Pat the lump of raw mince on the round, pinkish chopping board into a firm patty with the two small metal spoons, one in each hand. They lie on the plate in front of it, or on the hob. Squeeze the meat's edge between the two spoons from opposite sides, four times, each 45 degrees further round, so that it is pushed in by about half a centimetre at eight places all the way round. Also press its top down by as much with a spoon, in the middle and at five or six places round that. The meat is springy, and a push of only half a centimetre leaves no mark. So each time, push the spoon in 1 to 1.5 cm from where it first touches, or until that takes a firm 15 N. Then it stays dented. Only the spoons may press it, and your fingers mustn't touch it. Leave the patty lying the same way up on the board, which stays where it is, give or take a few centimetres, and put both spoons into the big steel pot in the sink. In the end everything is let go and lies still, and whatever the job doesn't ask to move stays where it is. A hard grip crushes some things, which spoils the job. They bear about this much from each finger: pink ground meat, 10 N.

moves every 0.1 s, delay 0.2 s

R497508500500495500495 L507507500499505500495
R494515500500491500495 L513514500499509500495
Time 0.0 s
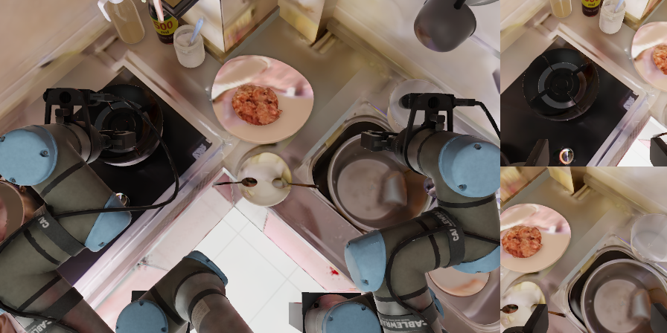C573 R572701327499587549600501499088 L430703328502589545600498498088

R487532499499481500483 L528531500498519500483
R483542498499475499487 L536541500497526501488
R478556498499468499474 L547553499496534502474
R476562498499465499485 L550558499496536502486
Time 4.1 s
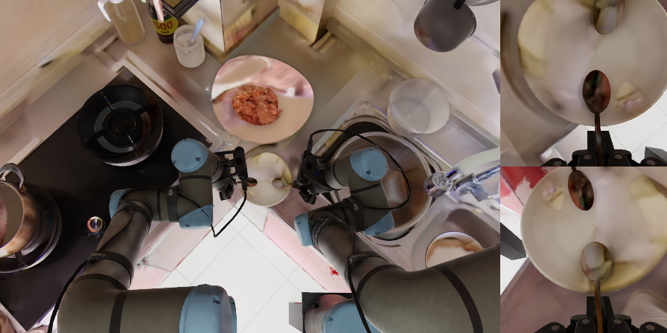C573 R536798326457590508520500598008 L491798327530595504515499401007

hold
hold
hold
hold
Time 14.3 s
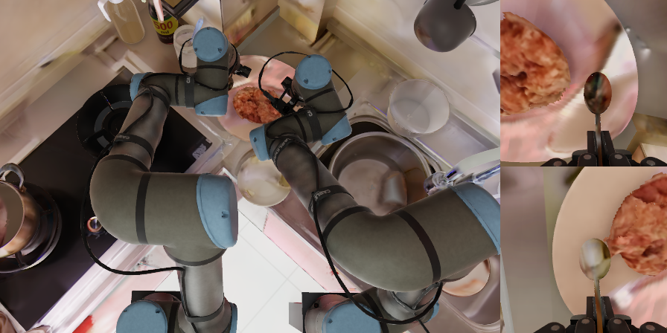C573 R537782387498597522420485558008 L489781407511594531408498540007

R500502506499495500493 L498501497
R500502499
hold
R500502500
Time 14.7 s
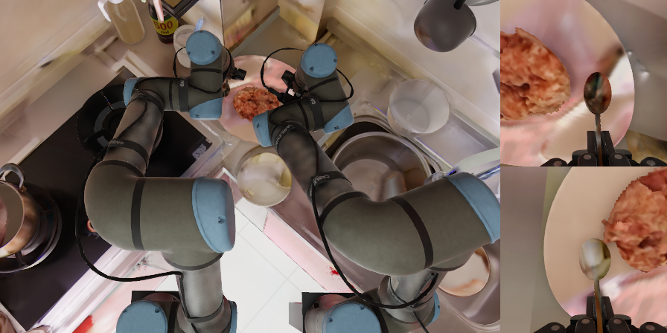C573 R537782391496598521414486549008 L487782405512595529406502535007

R500502500
hold
hold
hold
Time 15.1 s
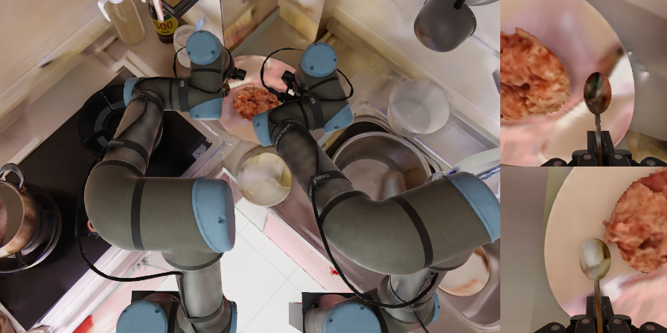C573 R537782391496598521414486549008 L487782405512595529406502535007

R499503500502501499493 L503502499
R498505500504501498493 L505505498499501501493
R496507499504502496493 L509507496
R494506500504501496493 L510508495498501502493
R492504501502501498493 L511505495
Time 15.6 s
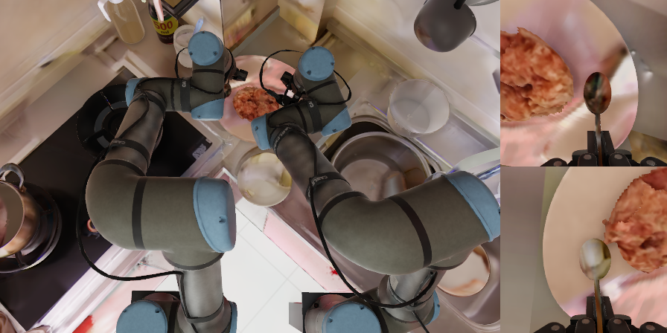C573 R537784391498597525415486550008 L489783405512595528407501536007

R490503502 L510503496
R489501503 L511501497
R487500503 L511501496
R489500503 L510501497
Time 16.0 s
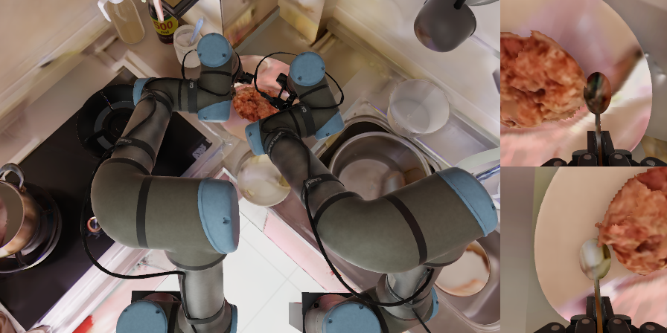C573 R534785391500596526415486551008 L493784403511596527407500536007

R489500502 L509500497
R493500501 L507500497
R494500501 L505500498
R502499499 L497499500
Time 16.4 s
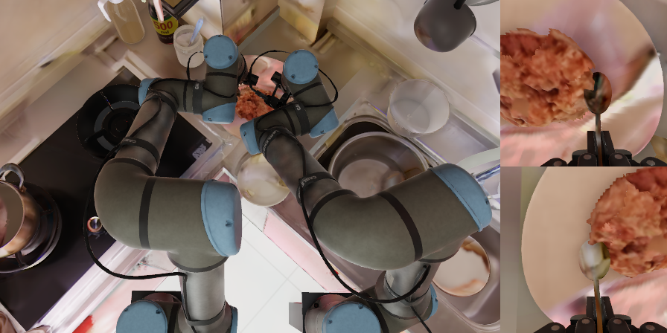C573 R531785392501596526415487551008 L496784402510596527407500536007

R509498496 L490499502
R516497494 L484498504
R519496494 L481496506
R513494504500495501493 L481494500497493498493
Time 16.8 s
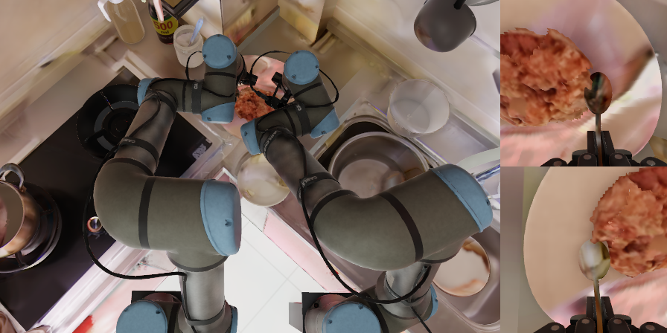C573 R533785391501597526415487551008 L493785403511596527407500536007

R508493513500490501493 L482493493495487496493
R501493527498484502493 L484494482492478494493
R498496532497481502493 L484496476491474492493
R491500536496479503493 L488500471491471491493
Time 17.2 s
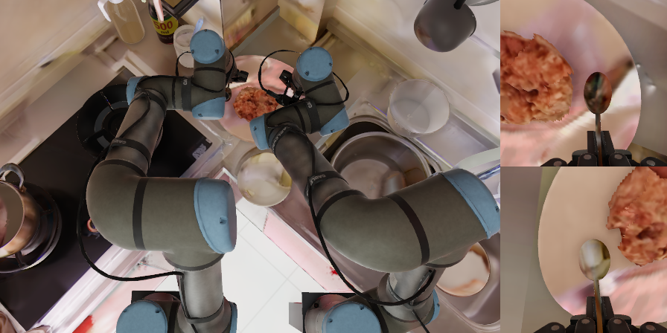C573 R537783395497597526410486541008 L487783401511597523403506523007

R487503535496478503493 L492502469493472490493
R485505529496481502493 L497503473495476491493
R485504522497485501493 L498502479497480492493
R491503510498492500493 L499501490499489496493
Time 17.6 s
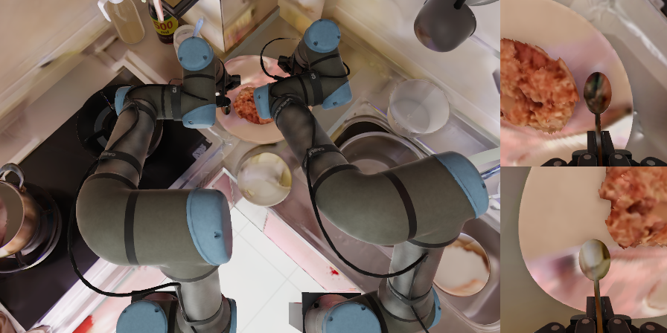C573 R533783408487597518403484516008 L483784390515597518403518486007

R496501504499497500493 L499500495500495499493
hold
hold
hold
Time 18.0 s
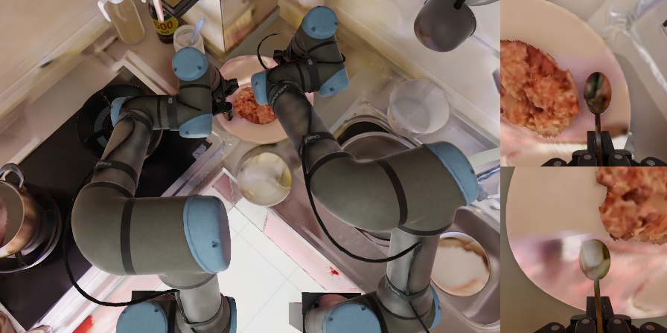C573 R531784411486598516402484510008 L483784388517597518405521476007

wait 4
R500503496500502500493 L502502503500503500493
R499505493500505500493 L503504505500505500493
R497507489500506500493 L506507507499507499493
R496505489500506500493 L507508507499506499493
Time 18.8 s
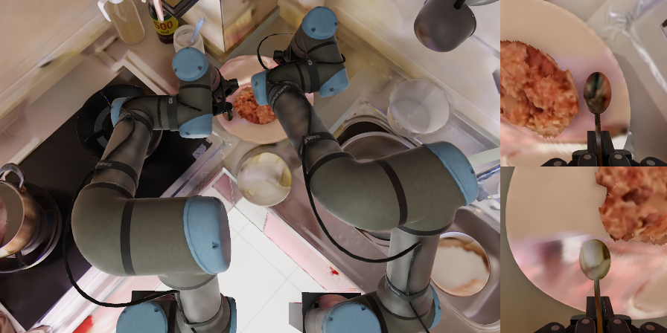C573 R531785410486598516402484513008 L483784388517597518404521479007

R493503491500504500493 L510506507500504500493
R491500494 L511503506
R488498495 L511501505
R488498494 L511501505
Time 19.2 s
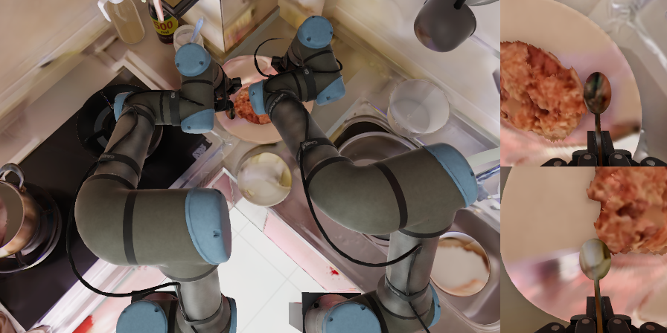C573 R528787407487598516403484519008 L487786391518597517403521484007

R489498495 L511502505
R490499495 L510502504
R493499497 L506502503
R495499497 L505501501
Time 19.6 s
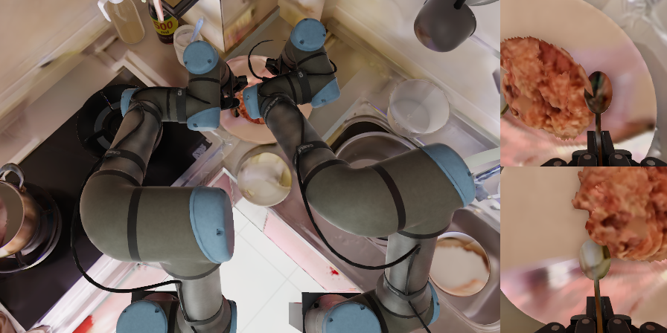C573 R525786405487598517403484519008 L490786392518597517403521484007

R502499501 L497500498
R509499504 L491500495
R516498507 L484498493
R519498508 L482497492
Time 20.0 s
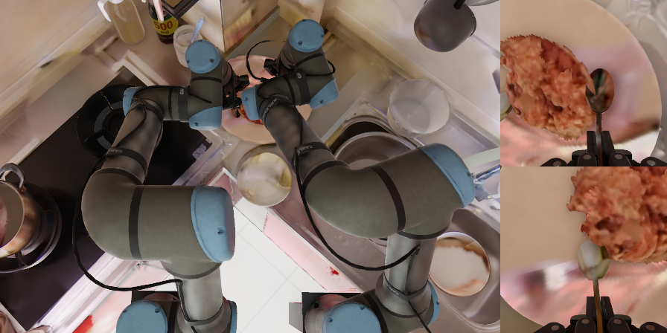C573 R526786405487598517403484518008 L489786392518597517403521484007

R514493506 L485492494
R510489504 L490490496
R505487502 L495487498
R504486502 L497487499
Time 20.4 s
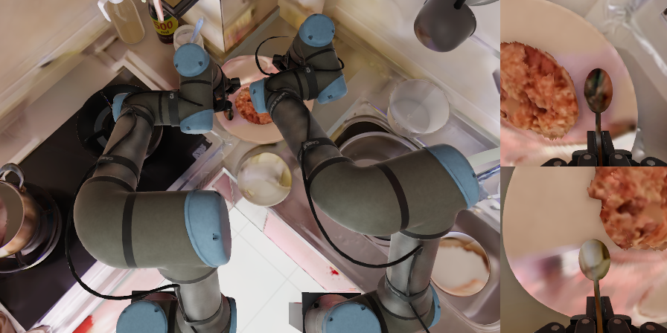C573 R531784408487598516403484519008 L484784389518597517403521484007

R502491501 L498492500
R501494500 L499497501
R500497500
R500498500
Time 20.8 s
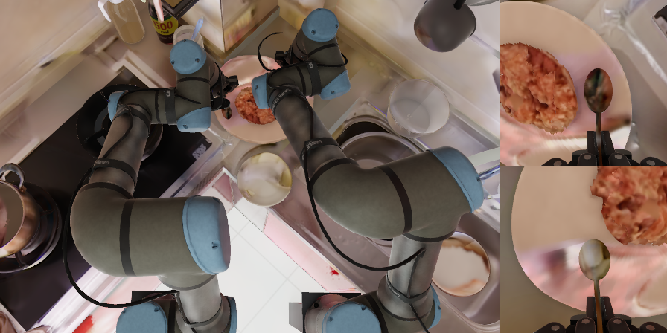C573 R532781408487598516403484519008 L483781389518597517403521484007

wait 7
R502498494498497500493 L500492500503503501493
R504496487497494500493 L500484500506506502493
R508495476495489499493 L500477500511510504493
R510496470494487499493 L500477500513511505493
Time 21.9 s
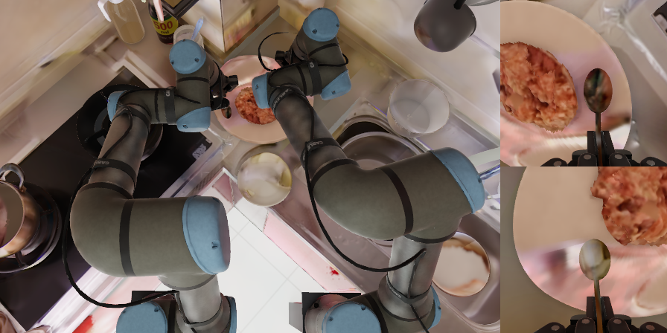C573 R532780406486598514402484515008 L483779389518596520403521488007

R516498462492484498493 L509485503516513505493
R520501458491482498493 L518493505516514504493
R529504449490478496493 L536499508518516503493
R534506444489476495493 L548500510518516502493
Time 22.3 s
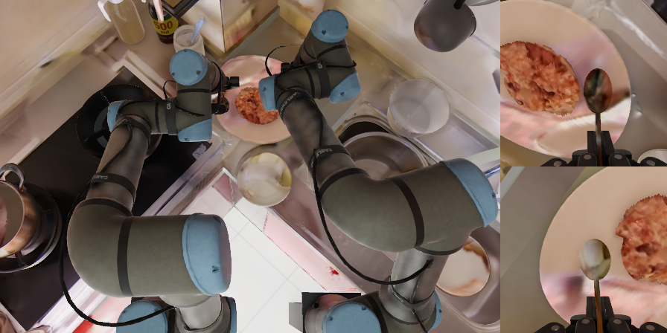C573 R538779393487599503401487497008 L486773391517592535401515507007

R540507441489474494493 L556501512518516501493
R541508441489473493493 L555500512517515500493
R542509445490474492493 L544500509512512499493
R540510449491475492493 L533501506509508499493
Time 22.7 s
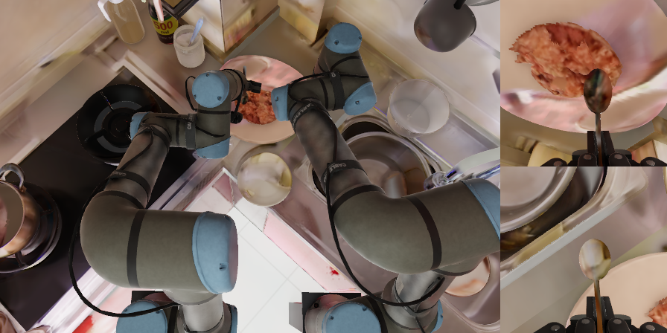C573 R551782372496599486406491467008 L504772395524582551405509530007

R541511453492475491493 L516506502504504500493
R542512454492474490493 L506512499
R543513456492474489493 L499517496
R542515458493474488493 L499518496
